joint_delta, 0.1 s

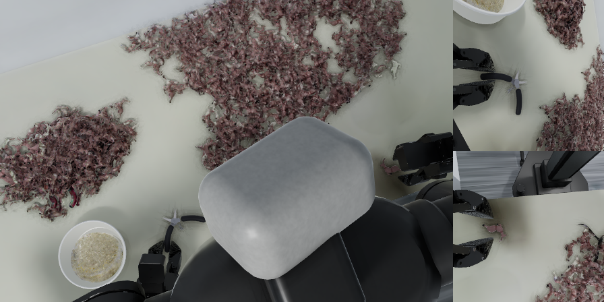R joints 67 -38 -29 -131 26 7 64, 105 -362 38, 4 26 -97, 99 -13 0, 35. L joints 27 74 -63 -129 38 -8 47, 119 195 14, 60 -24 -77, -38 -92 0, 14. Camera 85 64 1162, 17 -6 -98, -34 -94 0

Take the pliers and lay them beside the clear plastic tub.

R500500500500500500500501 L502498500501498499500486
